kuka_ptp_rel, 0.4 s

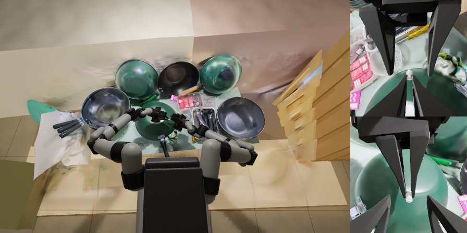R joints -17 55 -52 -119 17 4 -11, 413 4 152, 45 79 -41, 89 -39 23, 49. L joints -38 45 -57 -90 7 -21 -52, 422 26 151, -8 -78 -62, -89 34 -31, 8. Camera -157 -1 1313, 46 -2 -89, -2 -100 1

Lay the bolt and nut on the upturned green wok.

R: PTP_REL {A1 0.08, A2 3.30, A3 0.14, A4 -2.34, A5 1.00, A6 -0.94, A7 0.37}
R: GRIP(49.7)
L: GRIP(0.0)
